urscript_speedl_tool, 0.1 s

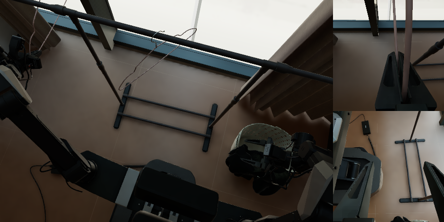R 279 853 69, -84 48 27, 30 -1 95, 62. L -522 897 468, 25 59 77, 96 -3 -28, 5. Camera 1821, 0 97 24, 100 0 0

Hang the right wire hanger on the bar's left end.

speedl(in_tool([0.000, 0.000, 0.000, 0.00, 0.00, 0.00]), a=5) # right
rq_move(85) # right
speedl(in_tool([0.000, 0.000, 0.000, 0.00, 0.00, 0.00]), a=5) # left
rq_move(255) # left
